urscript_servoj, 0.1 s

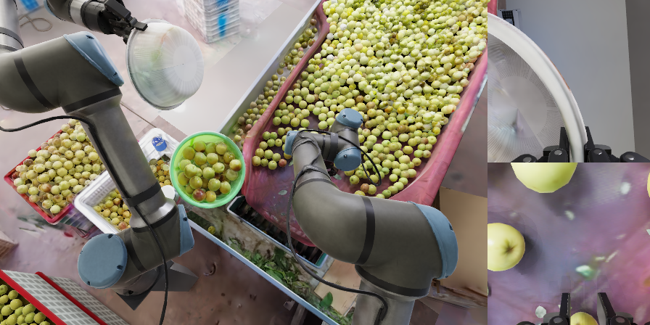R joints -61 -146 -75 -64 98 27, 643 -4 30, -27 -1 -96, 2 -100 0, 27. L joints -26 -137 -46 -183 52 93, 478 553 525, 23 -97 9, -2 9 100, 13. Camera 146 -44 1049, 33 26 -91, 62 -79 0
servoj([-1.0652, -2.5533, -1.3005, -1.1125, 1.7188, 0.4669]) # right
rq_move(178) # right
servoj([-0.4564, -2.3867, -0.8051, -3.1874, 0.9144, 1.6288]) # left
rq_move(218) # left

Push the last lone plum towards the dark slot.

servoj([-1.0585, -2.5477, -1.3381, -1.0778, 1.7186, 0.4735]) # right
rq_move(255) # left
